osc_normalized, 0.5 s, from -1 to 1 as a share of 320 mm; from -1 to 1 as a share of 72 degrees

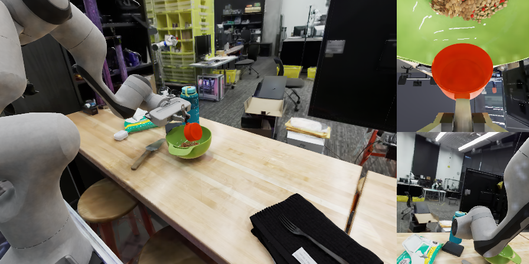R 531 31 161, 8 -98 -20, 100 8 0, 16. Camera -32 -474 488, 70 55 -46, 60 -80 -4

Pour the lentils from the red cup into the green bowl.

[-0.001, 0.000, 0.002, 0.006, 0.001, -0.001, 0.99]
